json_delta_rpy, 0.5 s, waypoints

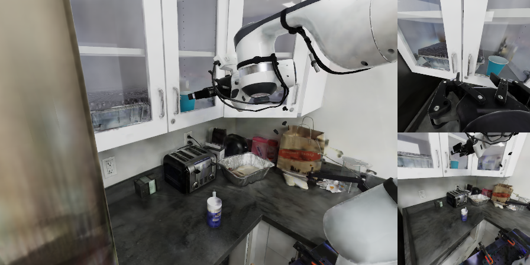R 575 120 618, 85 46 -26, 48 -88 2, 87. Camera -89 473 738, 82 -46 -34, -48 -87 0

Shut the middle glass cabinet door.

{"arm": {"position": {"x": -5.4, "y": 5.3, "z": -2.6}, "rotation": {"roll": -0.1, "pitch": 0.3, "yaw": 2.0}, "grip": 1.00}}
